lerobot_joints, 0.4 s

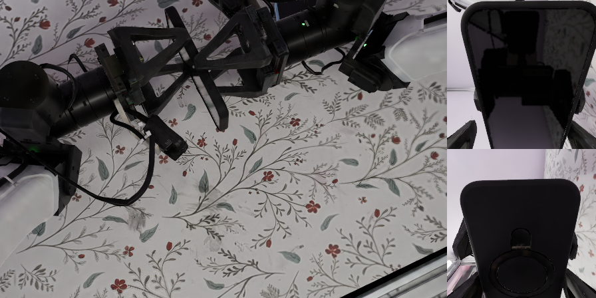R joints 31 130 66 65 -57 91, 365 -9 131, 3 100 1, 1 1 -100, 75. L joints -29 134 74 60 59 89, 397 9 137, 3 -100 1, 1 -1 -100, 94. Camera 126 83 746, 23 -11 -97, -42 -91 1
{"right_j1.pos": 31.5, "right_j2.pos": 130.1, "right_j3.pos": 65.6, "right_j4.pos": 65.2, "right_j5.pos": -57.0, "right_j6.pos": 90.7, "right_grip.pos": 79, "left_j1.pos": -29.0, "left_j2.pos": 133.6, "left_j3.pos": 73.9, "left_j4.pos": 60.2, "left_j5.pos": 59.1, "left_j6.pos": 89.4, "left_grip.pos": 99}

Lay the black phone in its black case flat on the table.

{"right_j1.pos": 31.5, "right_j2.pos": 130.2, "right_j3.pos": 65.4, "right_j4.pos": 65.5, "right_j5.pos": -56.7, "right_j6.pos": 90.7, "right_grip.pos": 36, "left_j1.pos": -28.9, "left_j2.pos": 134.1, "left_j3.pos": 74.6, "left_j4.pos": 59.2, "left_j5.pos": 59.6, "left_j6.pos": 90.0, "left_grip.pos": 56}
